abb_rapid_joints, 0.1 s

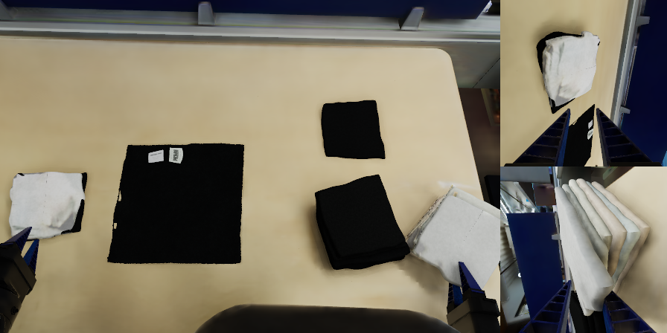R joints 31 -14 -15 -93 33 -27 54, 280 -422 76, 95 -15 -28, -27 4 -96, 37. L joints 33 43 8 -103 63 4 15, 313 490 98, 85 15 -50, 49 9 87, 37. Camera 137 14 889, 41 2 -91, 4 -100 0
T_ROB_R: MoveAbsJ [31.2,-14.2,-15.2,-92.9,33.0,-26.5,53.8], vmax, fine, tool0;
T_ROB_R: g_MoveTo 36.9;
T_ROB_L: MoveAbsJ [33.4,43.5,7.9,-102.8,63.3,4.5,15.1], vmax, fine, tool0;
T_ROB_L: g_MoveTo 37.3;

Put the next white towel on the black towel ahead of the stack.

T_ROB_R: MoveAbsJ [32.0,-14.0,-15.3,-93.4,33.0,-26.8,53.8], vmax, fine, tool0;
T_ROB_R: g_MoveTo 12.3;
T_ROB_L: g_MoveTo 38.0;
